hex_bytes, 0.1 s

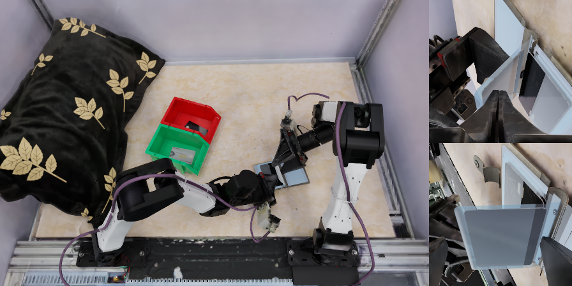R 171 904 425, -86 46 -21, 45 89 9, 78. L 156 900 376, 86 43 27, -41 90 -13, 0. Camera 953, -4 87 49, 100 4 0

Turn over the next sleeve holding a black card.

7F67F57928007FB8051047FF7FF804800800800FFF
